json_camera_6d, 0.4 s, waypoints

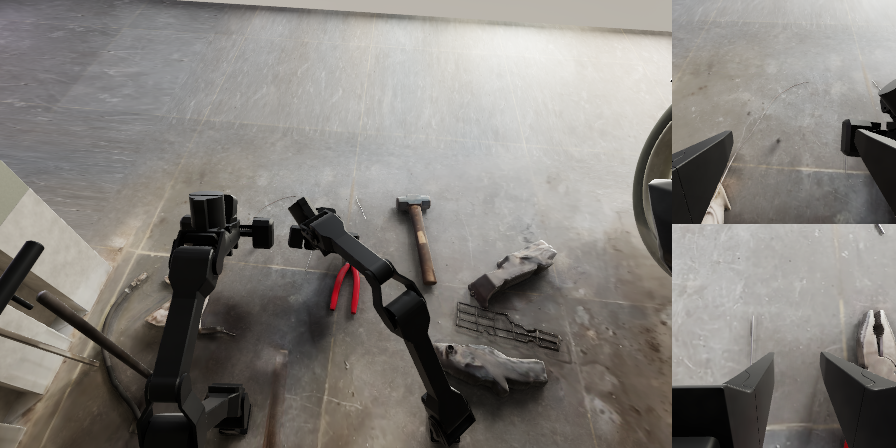R -29 54 1071, 4 12 99, 99 13 -6, 31. L -221 -3 838, 2 -29 96, 100 4 -1, 85. Camera 973, 0 -57 -82
{"right": {"position": [-0.029, 0.054, 1.071], "rotation": [0.134, -0.985, 0.111, 0.990, 0.128, -0.060], "gripper": 0.031}, "left": {"position": [-0.221, -0.003, 0.838], "rotation": [0.037, -0.957, -0.288, 0.999, 0.042, -0.013], "gripper": 0.085}}

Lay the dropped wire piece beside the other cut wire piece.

{"right": {"position": [-0.080, 0.075, 1.070], "rotation": [0.164, -0.980, 0.117, 0.985, 0.155, -0.079], "gripper": 0.032}, "left": {"position": [-0.221, -0.003, 0.838], "rotation": [0.037, -0.957, -0.288, 0.999, 0.042, -0.013], "gripper": 0.085}}
